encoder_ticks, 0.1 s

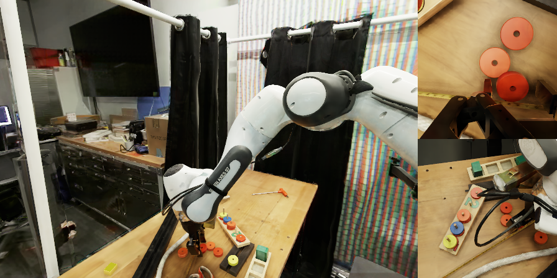R joints -7 51 19 -95 -39 132 1, 626 67 18, -8 -25 -97, -57 80 -16, 52. Camera 138 476 597, 70 -67 -24, -69 -72 -3
1967,2633,2264,963,1602,3549,2060,52

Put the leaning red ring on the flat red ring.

1967,2631,2264,963,1602,3548,2062,53
